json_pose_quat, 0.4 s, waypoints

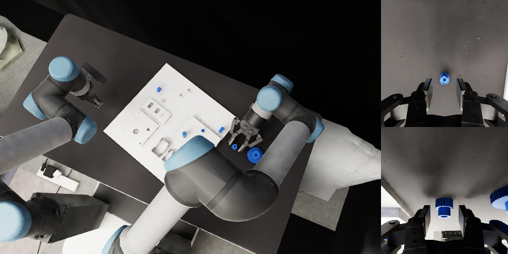R 531 -317 26, -76 20 -61, -26 -97 0, 35. L 471 259 53, 0 0 -100, -30 -96 0, 30. Camera 269 -231 1130, 22 9 -97, 39 -92 0
{"right": {"position": [0.531, -0.317, 0.026], "rotation": [0.056, -0.890, 0.117, 0.437], "gripper": 0.035}, "left": {"position": [0.471, 0.259, 0.053], "rotation": [0.000, -0.989, 0.149, 0.002], "gripper": 0.030}}

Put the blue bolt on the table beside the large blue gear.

{"right": {"position": [0.528, -0.316, 0.046], "rotation": [0.034, -0.958, 0.132, 0.253], "gripper": 0.034}, "left": {"rotation": [0.001, -0.989, 0.149, 0.001]}}
